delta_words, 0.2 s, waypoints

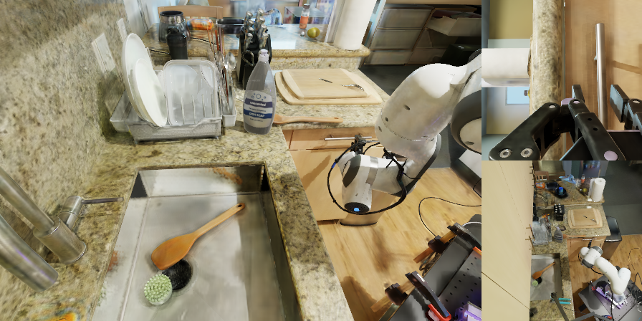R 481 572 741, 33 -2 94, -1 100 2, 34. Camera 670, 2 68 73, 100 -3 0

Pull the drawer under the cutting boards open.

R right 2 down 9 near 3 tipnear 3 ccw 1 tipright 1 close 1
